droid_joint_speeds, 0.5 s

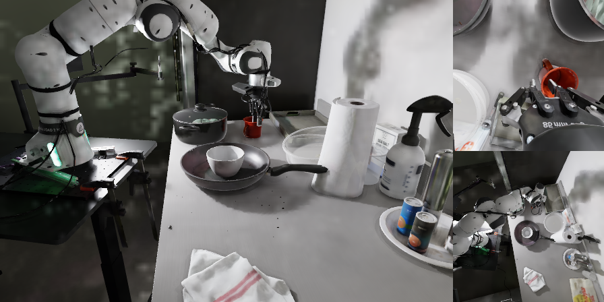R joints 29 60 15 -69 -17 125 14, 576 482 79, -2 -1 -100, -55 83 0, 38. Camera 671 -777 503, -17 90 -41, 98 18 -1

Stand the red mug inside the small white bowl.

[0.00, 0.01, 0.00, 0.00, 0.00, 0.00, 0.00, 0.58]
